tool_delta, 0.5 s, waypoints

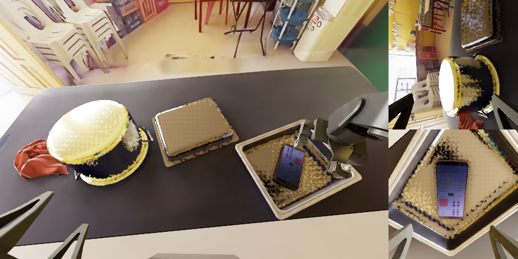R 329 399 180, 0 100 1, -88 -1 48, 93. L -221 280 15, 17 39 91, 16 90 -41, 94. Camera 564, -2 84 55, 100 3 0

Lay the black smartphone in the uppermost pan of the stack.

R500496500501500501501 L500500500500500500501
